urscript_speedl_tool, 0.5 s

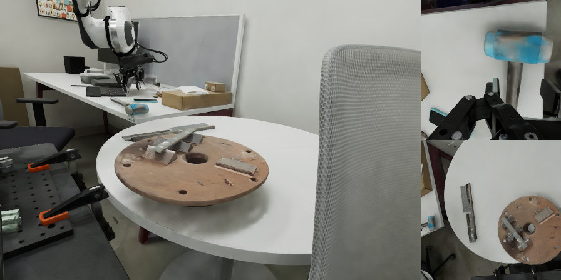R -349 181 1109, 6 95 31, -74 25 -62, 49. Camera 298, 3 34 94, 100 -9 0

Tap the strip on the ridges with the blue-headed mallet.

speedl(in_tool([-0.014, -0.004, 0.006, 0.00, -0.01, -0.02]), a=5)
rq_move(108)
